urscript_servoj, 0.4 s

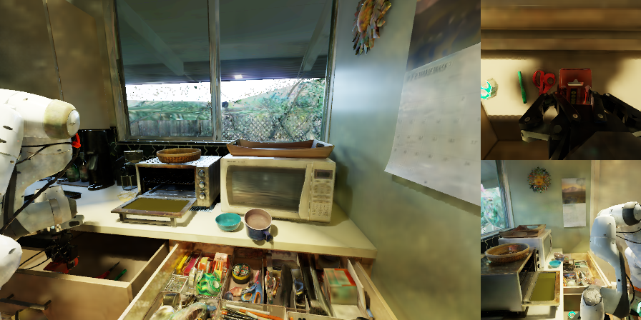R joints 26 24 27 -140 -35 158 62, 245 393 111, 0 -2 -100, -35 94 -2, 57. Camera 25 -580 689, 86 48 -19, 49 -87 0
servoj([0.4456, 0.4152, 0.4745, -2.4462, -0.6035, 2.7649, 1.0876])
rq_move(91)

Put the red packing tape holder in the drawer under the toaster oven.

servoj([0.5589, 0.5675, 0.3532, -2.3415, -0.7127, 2.8326, 1.1778])
rq_move(203)
